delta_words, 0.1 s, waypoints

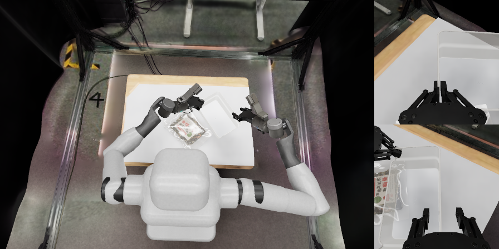R 281 1103 431, -42 70 58, 84 6 54, 46. L 101 1144 509, 72 57 40, 53 -7 -84, 3. Camera 1309, 1 95 31, 100 -1 0

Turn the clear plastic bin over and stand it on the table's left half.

R left 8 down 12 away 8 tipaway 0 close 17 L right 0 tipaway 0 close 3
